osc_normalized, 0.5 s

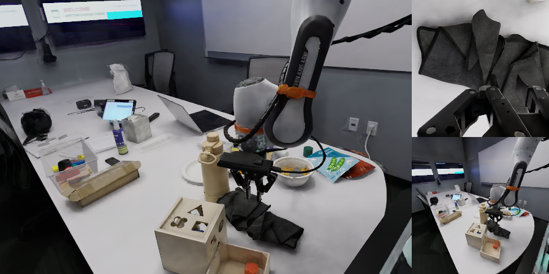R 422 53 114, 0 0 -100, 94 34 0, 29. Camera 15 527 604, 72 -56 -42, -65 -75 -10

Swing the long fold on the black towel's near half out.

[-0.134, -0.110, 0.016, 0.001, 0.002, -0.228, 0.34]
